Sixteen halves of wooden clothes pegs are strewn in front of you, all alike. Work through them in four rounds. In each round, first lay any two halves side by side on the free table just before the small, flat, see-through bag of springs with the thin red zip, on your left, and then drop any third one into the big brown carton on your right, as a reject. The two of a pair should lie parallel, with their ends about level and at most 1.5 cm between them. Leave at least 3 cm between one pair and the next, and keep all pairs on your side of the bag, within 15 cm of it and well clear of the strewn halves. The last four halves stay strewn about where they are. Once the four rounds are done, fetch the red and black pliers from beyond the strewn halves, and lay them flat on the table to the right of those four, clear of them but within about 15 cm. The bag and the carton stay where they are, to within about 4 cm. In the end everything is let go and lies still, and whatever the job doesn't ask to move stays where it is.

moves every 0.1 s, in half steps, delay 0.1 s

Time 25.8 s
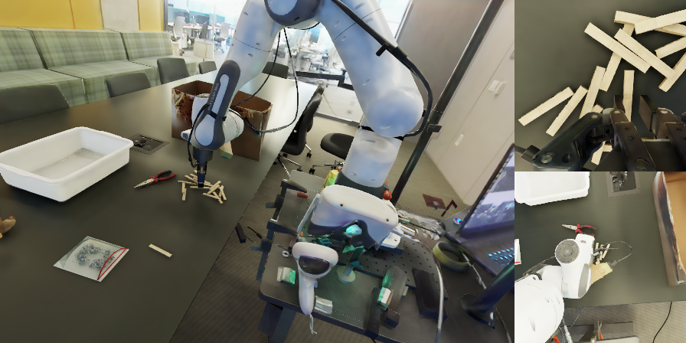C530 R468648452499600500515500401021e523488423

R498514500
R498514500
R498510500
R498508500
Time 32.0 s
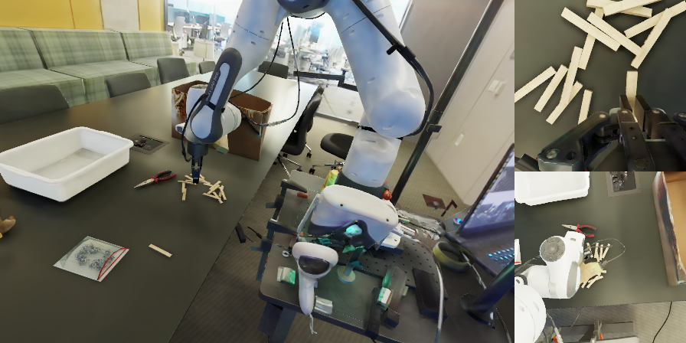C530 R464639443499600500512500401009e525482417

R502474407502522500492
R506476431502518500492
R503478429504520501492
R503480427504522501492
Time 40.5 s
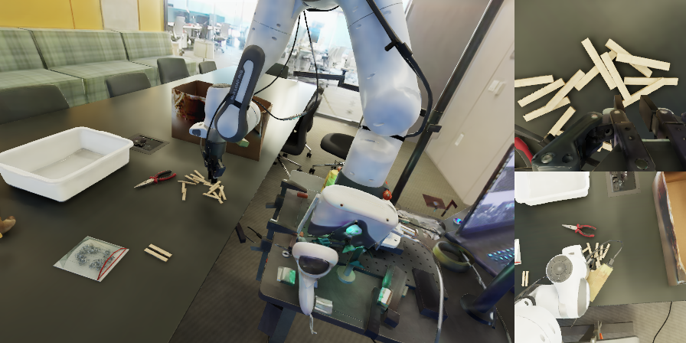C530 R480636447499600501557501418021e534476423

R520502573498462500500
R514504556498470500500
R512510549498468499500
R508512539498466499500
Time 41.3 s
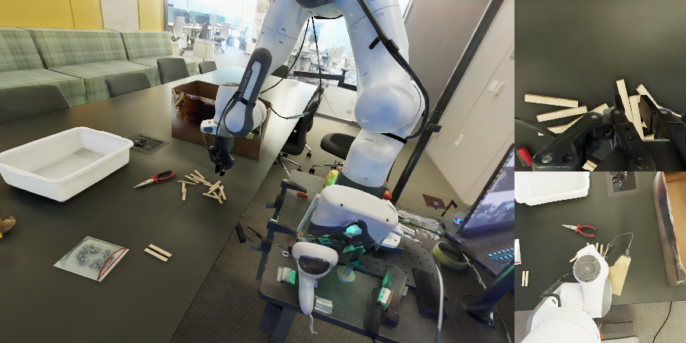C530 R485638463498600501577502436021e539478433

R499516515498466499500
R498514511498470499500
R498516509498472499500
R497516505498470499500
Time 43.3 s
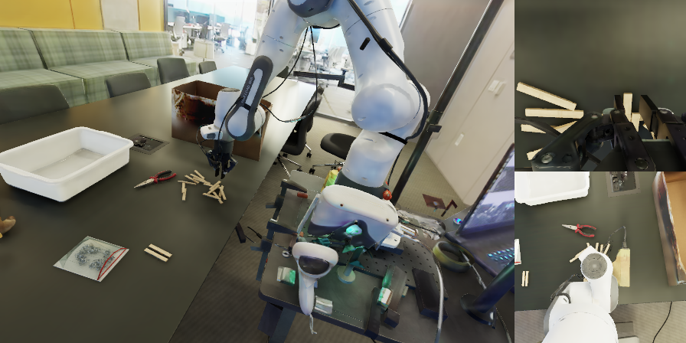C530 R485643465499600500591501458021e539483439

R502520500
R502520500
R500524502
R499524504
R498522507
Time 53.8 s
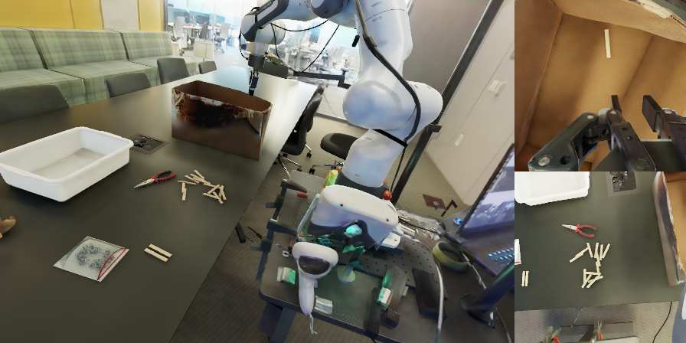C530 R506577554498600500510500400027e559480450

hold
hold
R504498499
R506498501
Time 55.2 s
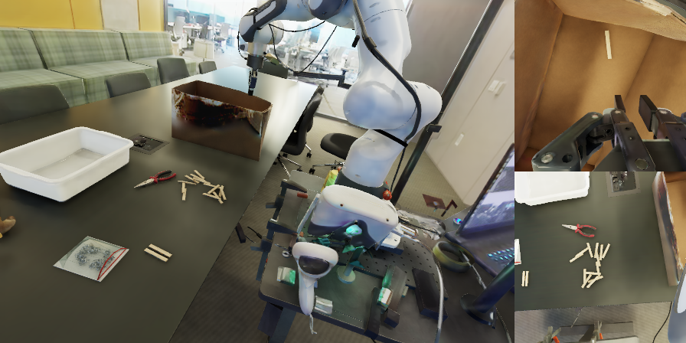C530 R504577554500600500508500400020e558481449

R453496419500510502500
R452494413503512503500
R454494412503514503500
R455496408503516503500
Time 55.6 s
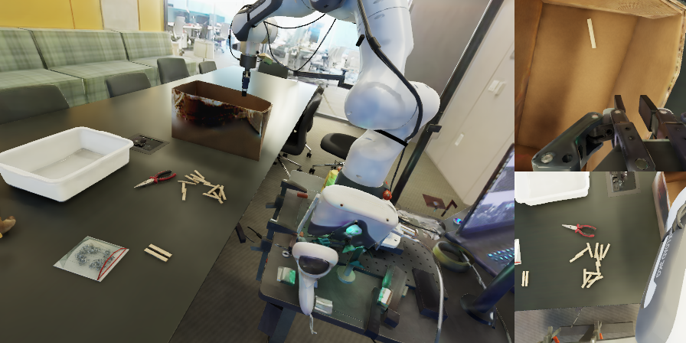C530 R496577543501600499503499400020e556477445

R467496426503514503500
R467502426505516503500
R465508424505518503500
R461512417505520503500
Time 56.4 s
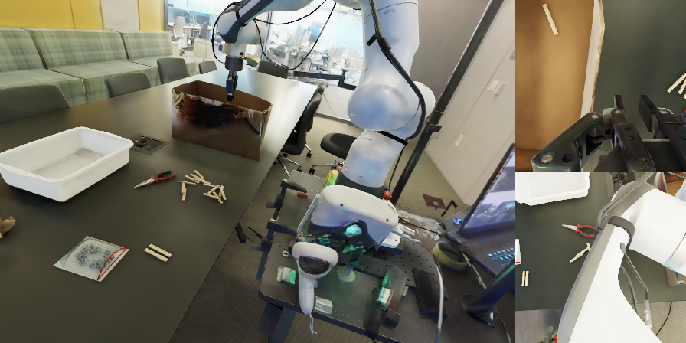C530 R483579522501600499486499401020e553470435

R476534442505518503500
R476542444505520503500
R479550448505522503500
R476560446505524503500
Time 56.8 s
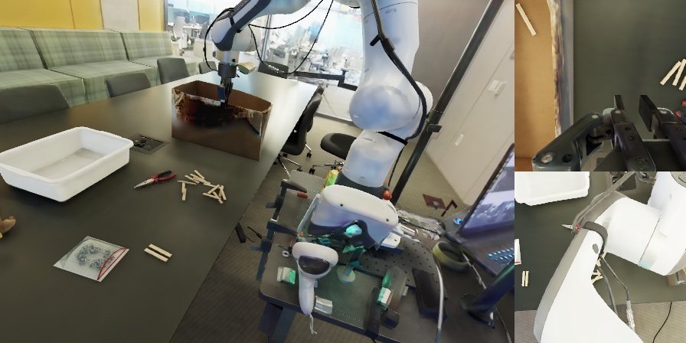C530 R478586513501600499477499403020e551470433

R482552459505520503500
R480558460505520503500
R476566461505522503500
R473576457505526503500
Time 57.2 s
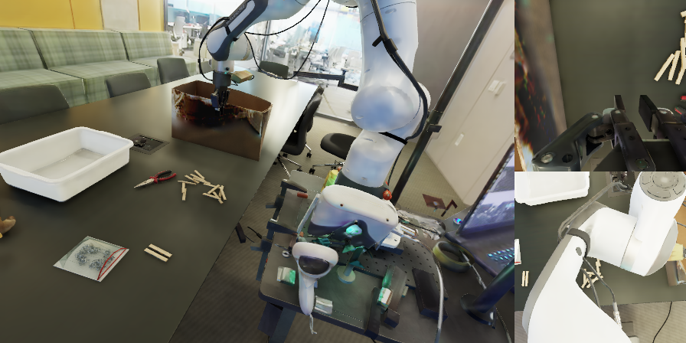C530 R474593506501600499466499406020e548470432

R477564466505520503500
R475568465505520503500
R473568463505522503500
R472574460505526503500
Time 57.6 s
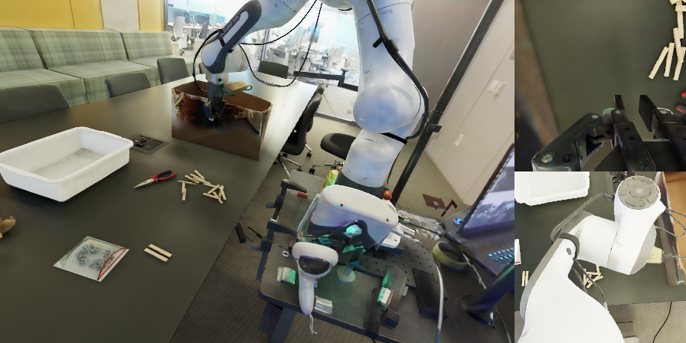C530 R470602499501600499456500410020e544473432

R475564467505520503500
R475566465503520503500
R474568463503520503500
R472576460503524503500
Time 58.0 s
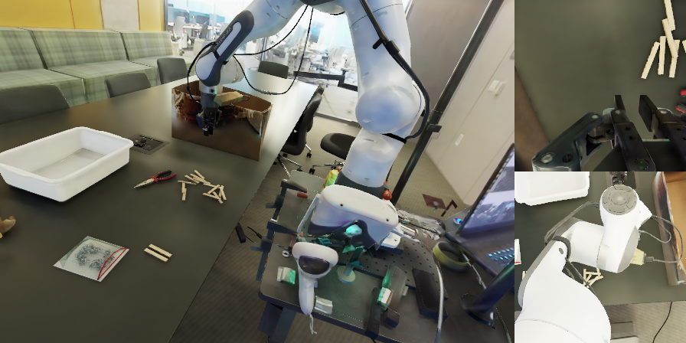C530 R466612493501600500447501415020e539477431

R475564467503520503500
R475570467503520503500
R473574467503520503500
R472580468503522505500
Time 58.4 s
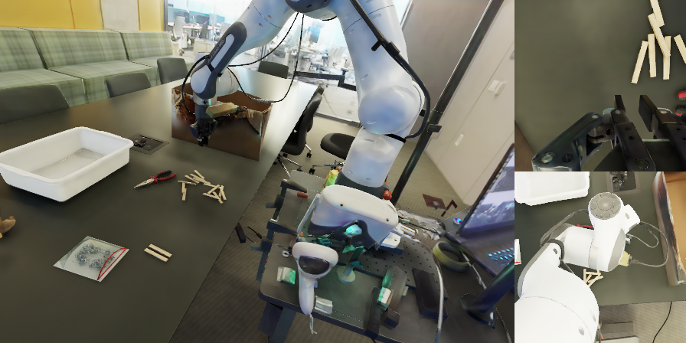C530 R463621486502600500440501420020e534481431

R475566475503518505500
R477564483501518506500
R479558491501518506500
R481554497501518506500
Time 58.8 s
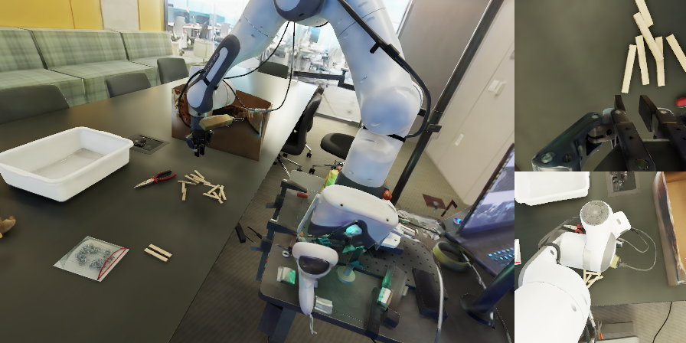C530 R460631481502600501434502425020e529486430

R484546500501514504500
R486542501501512504500
R487536505501512506500
R489532507501512506500
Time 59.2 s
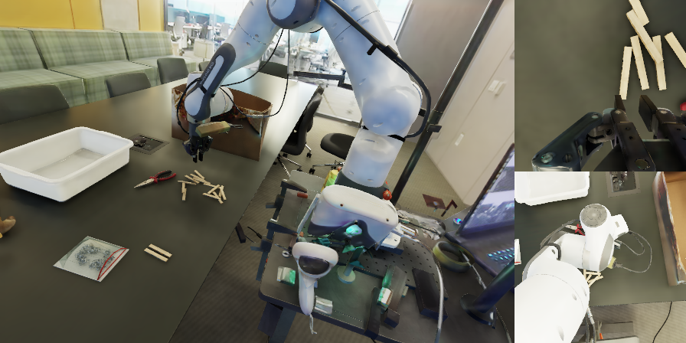C530 R459637480503600500430502429020e527490430

R491528506501510506500
R491528506503508503500
R491526506503508503500
R491524506503506505500
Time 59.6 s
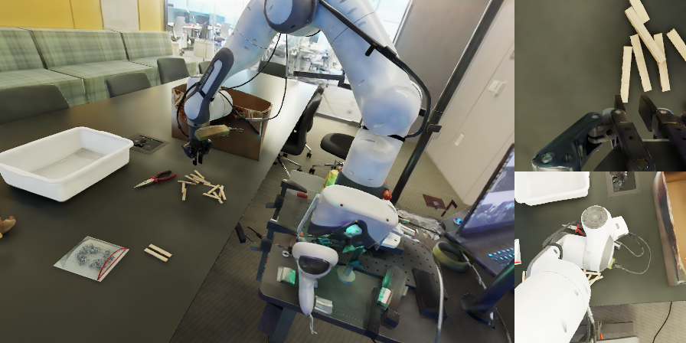C530 R459640480503600500427502431020e525492431

R491522506501506506500
R491522506501504506500
R493516506501504506500
R493512506501504506500
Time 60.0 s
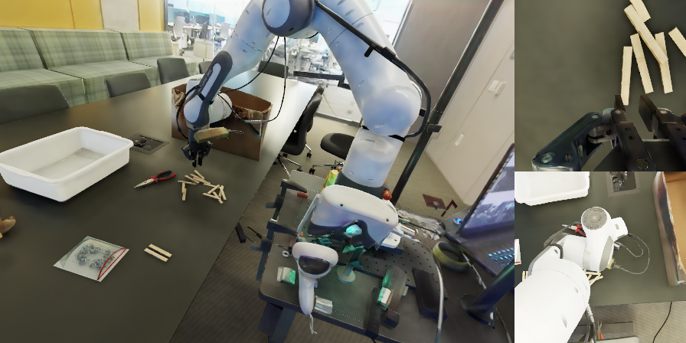C530 R459642480502600501427502432020e524494431

R493510506501504504500
R493508506501504504500
R493508506501504504500
R495508505
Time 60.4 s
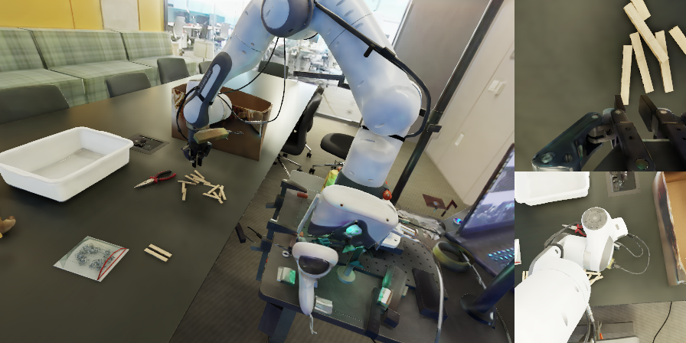C530 R459642480502600501426502433020e524494431

R497506503
hold
hold
hold
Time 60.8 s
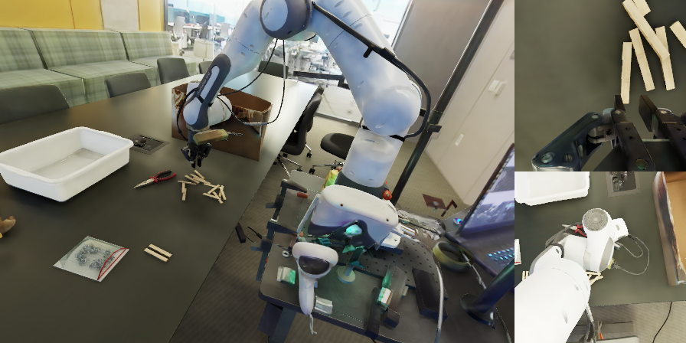C530 R458644480501600501425501434020e524495431

hold
hold
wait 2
R502510500
R502520500
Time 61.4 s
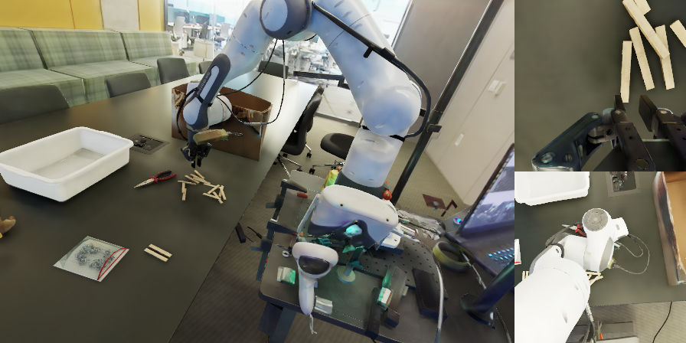C530 R458643480500600502425501433020e523495431

R502520500
R500524500
R499524502
R499524502
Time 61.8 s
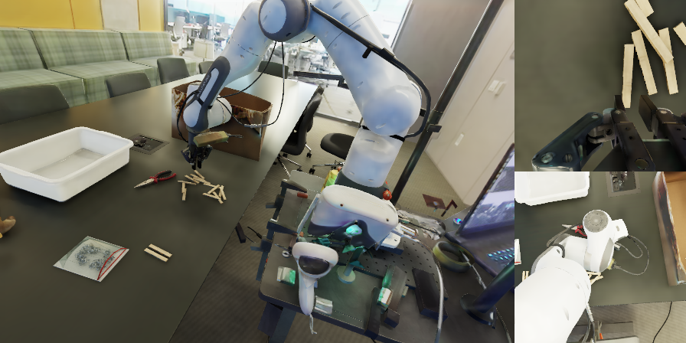C530 R459646480501600501426502433020e523497431

R497520503
R497518503
R497516503
R497514503
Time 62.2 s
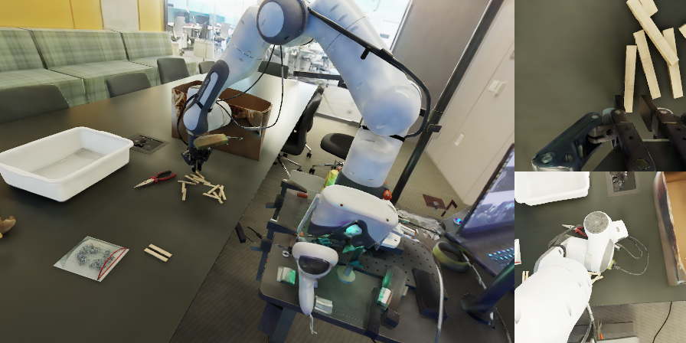C530 R459649480501600501426502433020e522499432

R499512502
R499510502
R499508502
R499506502
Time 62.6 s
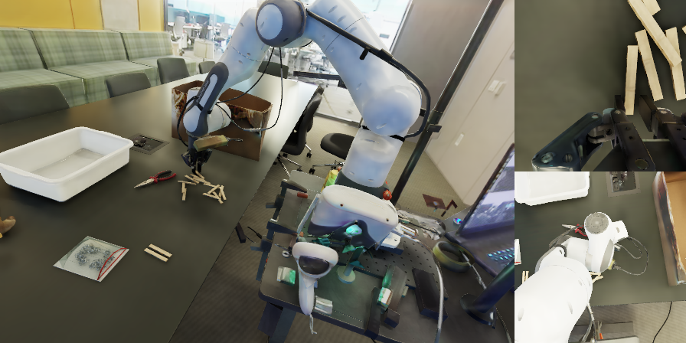C530 R459650480501600501426502433020e522500432

R496506501
R498504500
R498504500
R498504500
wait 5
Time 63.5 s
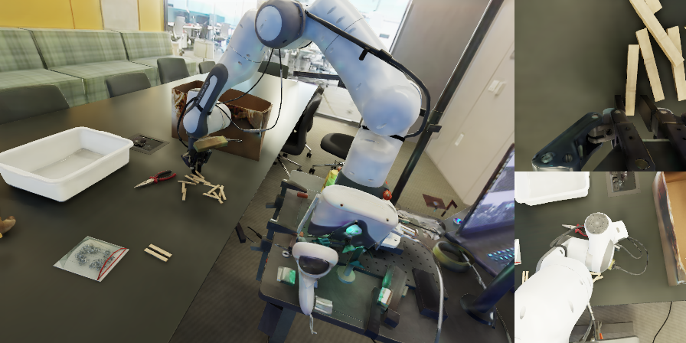C530 R458651480501600502426502433020e521501432

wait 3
R500502500
R500504500500500500480
R500504500500500500480
R500504500500500500483
R501502498498500500492
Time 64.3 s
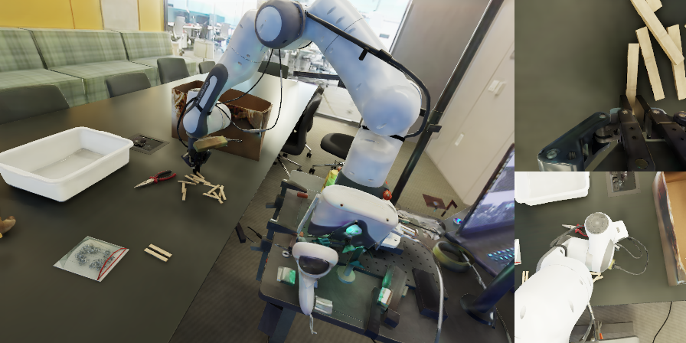C530 R458651481501600502426502433009e521501432

R501492498498500500492
R501482498500500500492
R501468498
R501454498
R501442498
R505436495
R512440491
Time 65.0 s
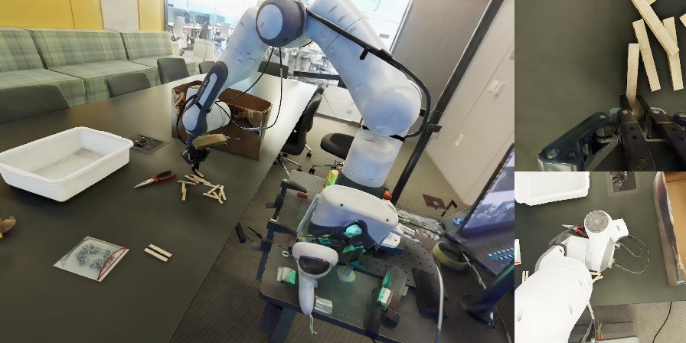C530 R456648482499600503425501433009e522499432

R519446487
R523458484497500495492
R525468484495500495492
R525476484497500495492
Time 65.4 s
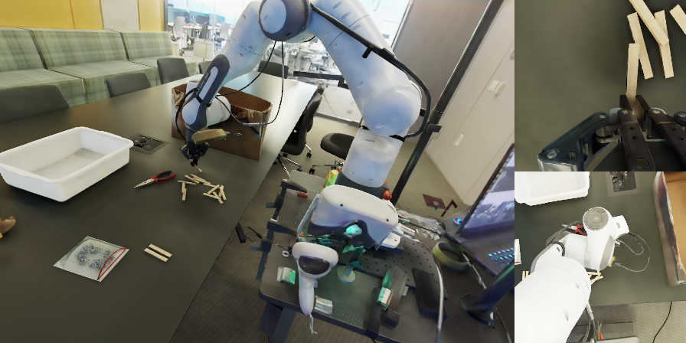C530 R455643482498600503425501433009e523496431

R525480484497500495492
R523480484497500495492
R521478487497500495492
R518478487
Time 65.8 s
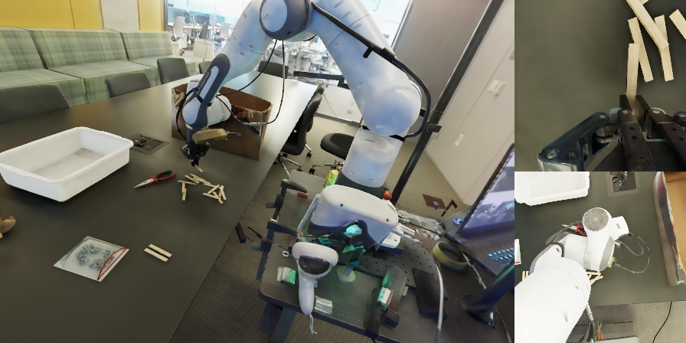C530 R456643482499600503425501433009e523495431

R512482491
R507490496
R503498497
R500504500
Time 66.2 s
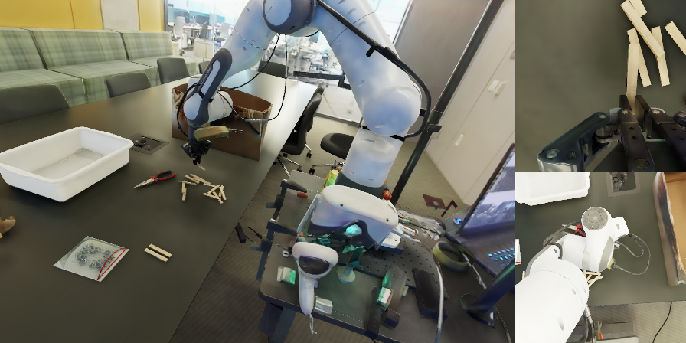C530 R458639480500600501425501434009e525492430

R499508502
R497506503
R495506503
R495506503
R495506503
R497506505
R497506505
R497506505
R495504505
R495504503
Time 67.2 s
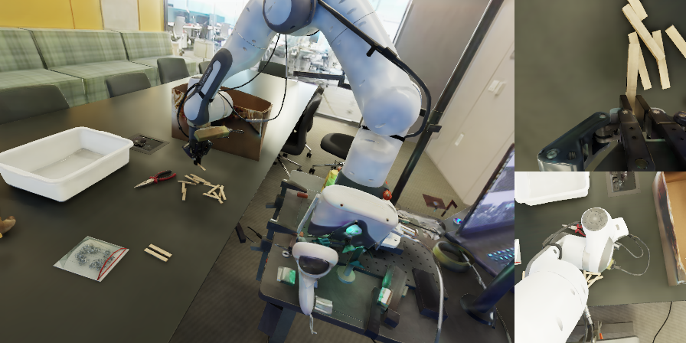C530 R459640480501600501425501433009e525492430

R495502503
R497502503
hold
hold
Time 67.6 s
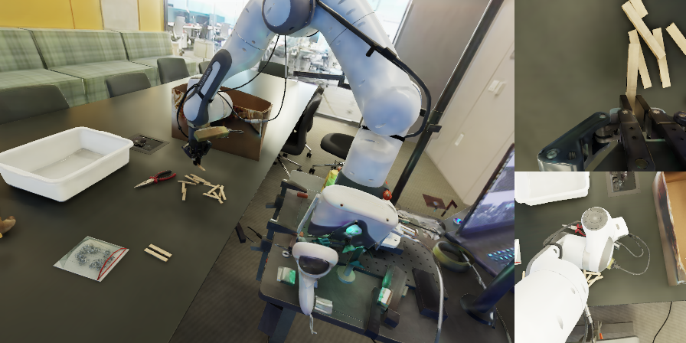C530 R458640480501600501425501433009e524493430

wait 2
R498488492
R498478482500498500492
R495474454500496500492
R493470428500494500492
R498470418
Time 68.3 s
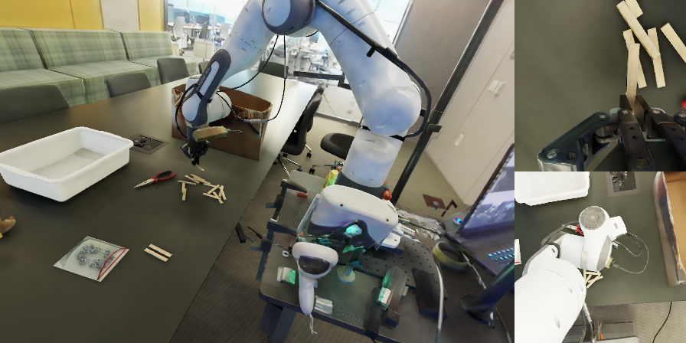C530 R457640478500600502427501432009e524492429

R501472405500496500492
R506474400500496500492
R508476397500496500492
R511478419
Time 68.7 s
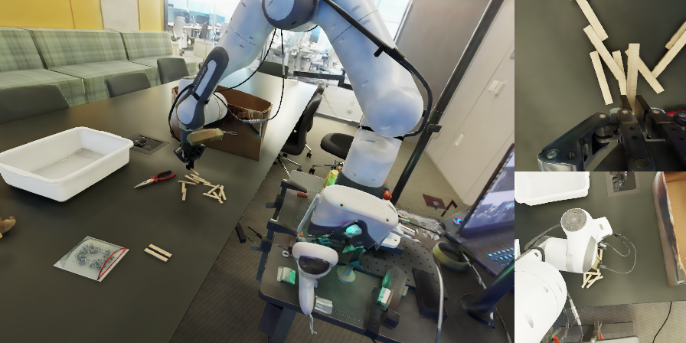C530 R454639465501600501430501429009e522490423

R511478419500496502492
R511478417500496502492
R510478407500494502492
R510478421
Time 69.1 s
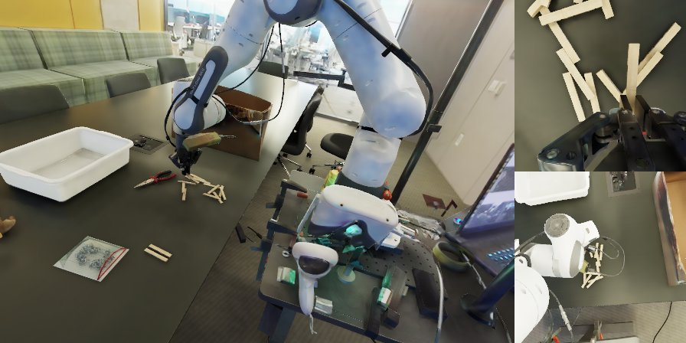C530 R453638454500600501432501427009e522487418

R508478416500494500492
R508480414500494500492
R505480404500492502492
R508482422500494502492
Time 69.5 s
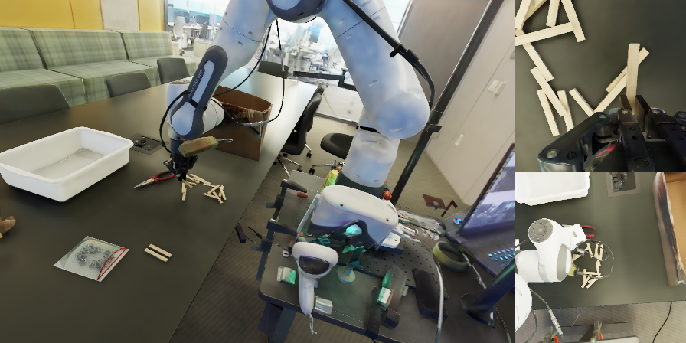C530 R451638442501600501435501424009e521485412

R509482418500494502492
R508482416500492500492
R506480406500490500492
R508480422500492502492
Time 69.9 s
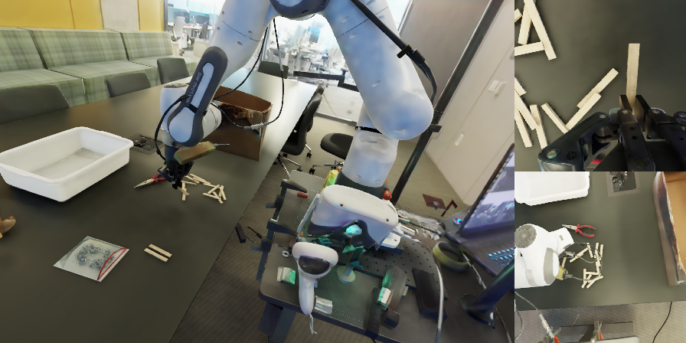C530 R450638430501600501439501421009e520484407

R507480420500492502492
R509480418502492501492
R506482408502490501492
R508482424500494502492
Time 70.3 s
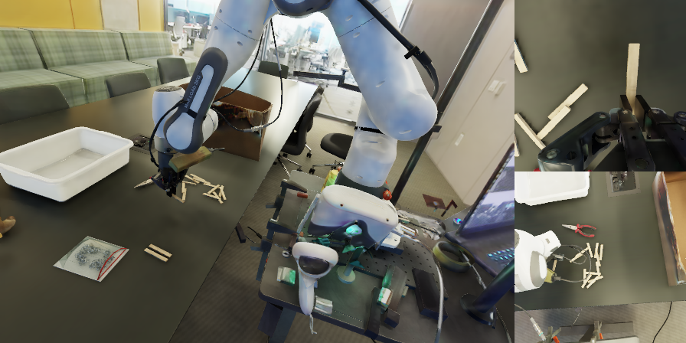C530 R449638418500600501443501418009e519483402

R507482420500494500492
R507482420500492500492
R505482410500490500492
R507482426500492500492
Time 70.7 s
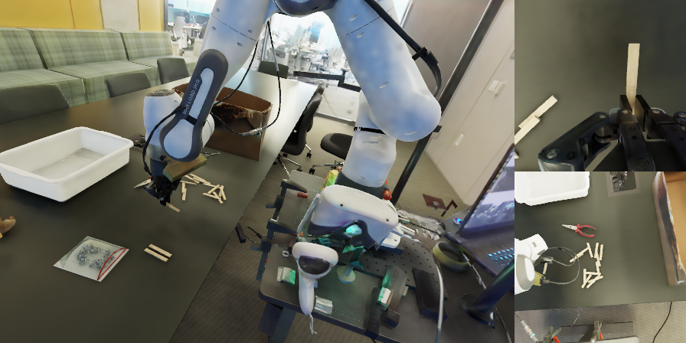C530 R447638406500600501448501415009e519483396

R506482422500494500492
R505482420500494500492
R503484411500492500492
R505484427500494500492
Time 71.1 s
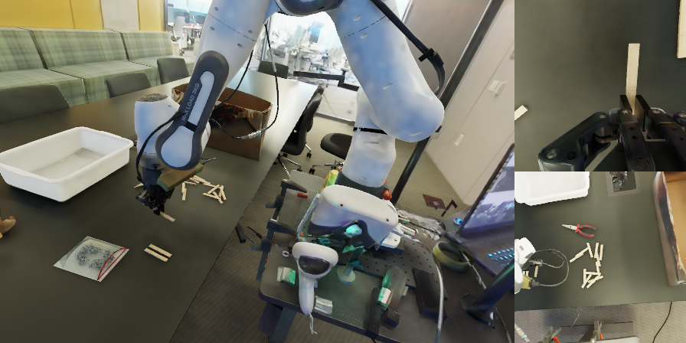C530 R446638394500600501452501412009e518483391

R502486423500494500492
R499490422502494500492
R497492412502494500492
R499494428
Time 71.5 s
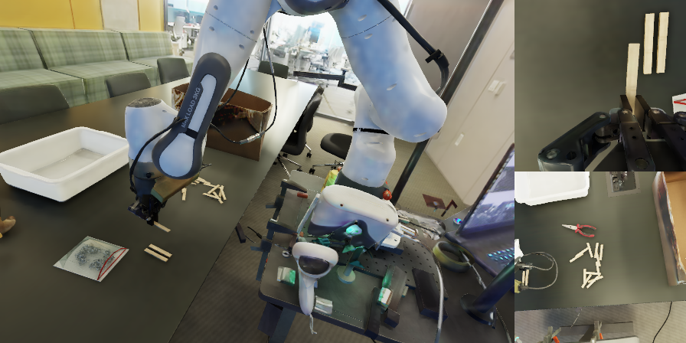C530 R445637382499600501456501410009e519483386

R498504426501496498492
R498512426501496498492
R495520421501496496492
R495530421
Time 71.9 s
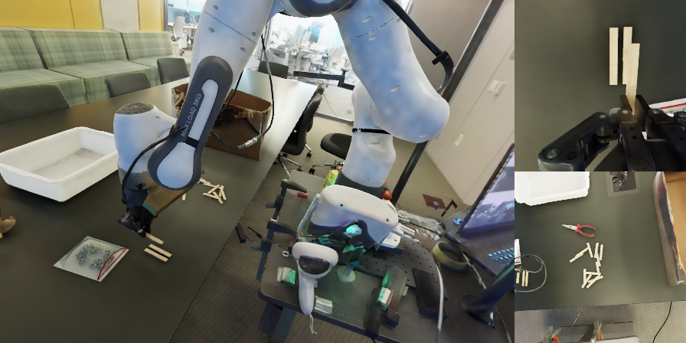C530 R444637371498600501458500409009e519484380

R495534429501496496492
R497534445
R500534465
R499534480
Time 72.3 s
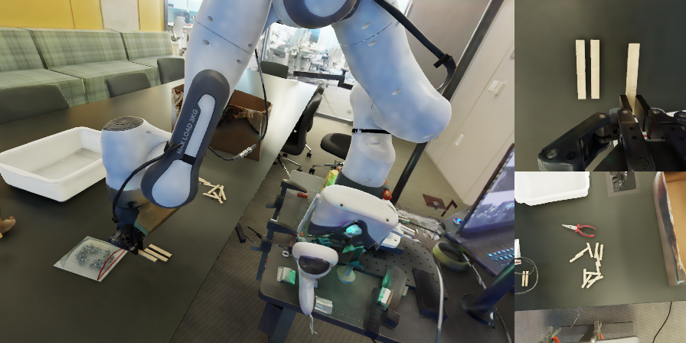C530 R443642360498600501461500408009e517488375

R501530487
R501526494
R501524494
R501520494
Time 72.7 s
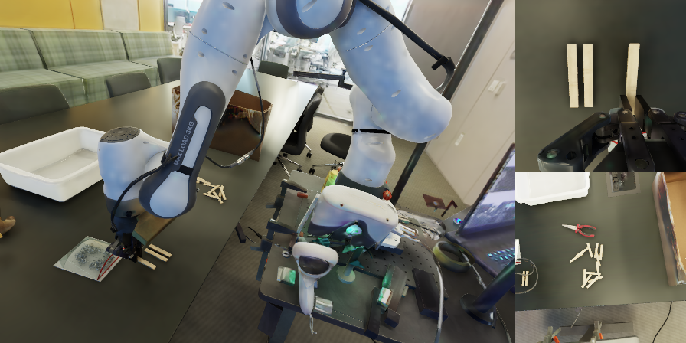C530 R443646359499600501461501408009e515492374

R501518494
R501516494
R501514494
R501512494
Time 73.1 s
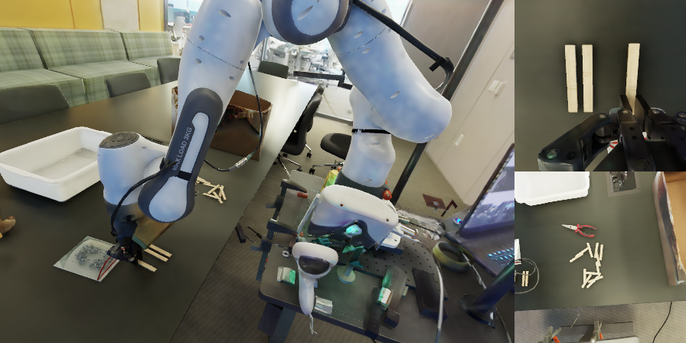C530 R443649359500600501461501408009e514494373

R501508494
R499504494
R499500494
R499500494
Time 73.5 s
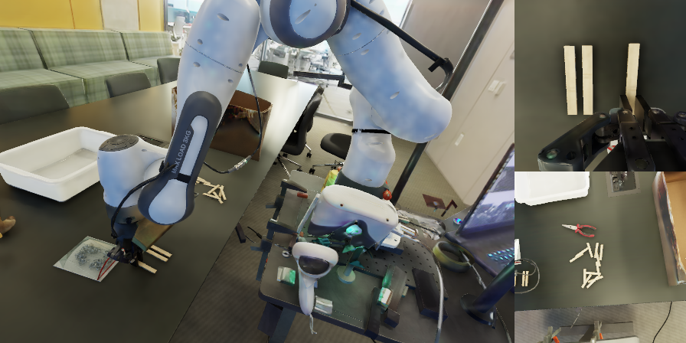C530 R443650359500600502461502408009e513495373

R501500494
R501500496
hold
hold
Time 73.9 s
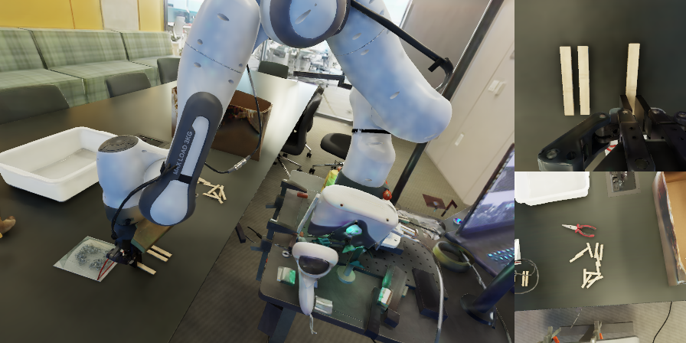C530 R443650358500600502461502408009e513495373

hold
hold
hold
hold
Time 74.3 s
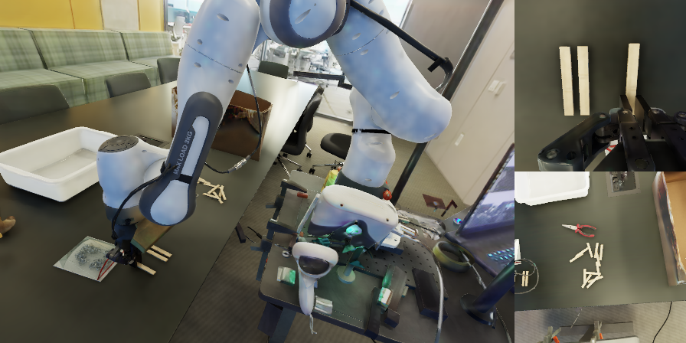C530 R443650358500600502460501408009e513495373

hold
hold
hold
R502500500500500500514
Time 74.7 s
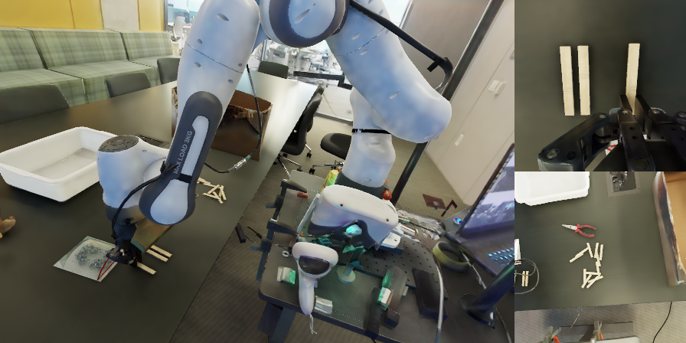C530 R443650358500600501460501408009e513495374

R502498500500500500513
R502484500500500500512
R502468500
R502442518
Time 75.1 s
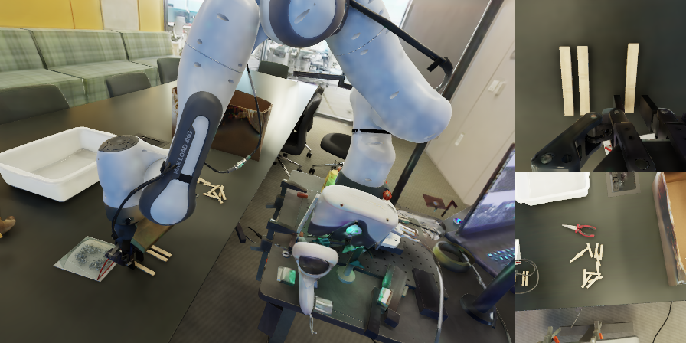C530 R443650358500600501460501408021e513495374

R504416534
R509416564501496498500
R517424584501494496500
R522436600501492496500
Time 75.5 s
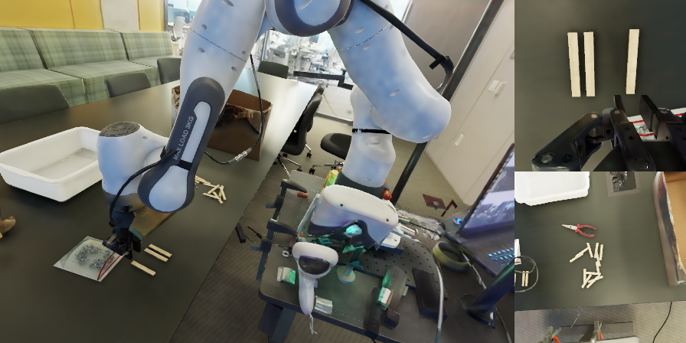C530 R441643362497600501460500408021e515490376

R525456576501494494500
R524466574501494494500
R524472572501492494500
R522472581501490494500
